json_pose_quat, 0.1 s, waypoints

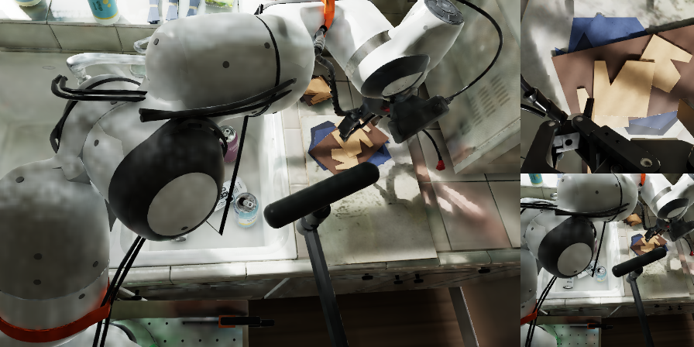R 464 -524 71, 2 0 -100, -51 86 -1, 87. Camera 29 -212 740, 42 -11 -90, -1 -99 11
{"arm": {"position": [0.464, -0.524, 0.071], "rotation": [0.009, -0.266, 0.964, -0.005], "gripper": 0.087}}

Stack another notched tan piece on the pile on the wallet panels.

{"arm": {"position": [0.461, -0.533, 0.066], "rotation": [0.005, -0.263, 0.965, -0.004]}}
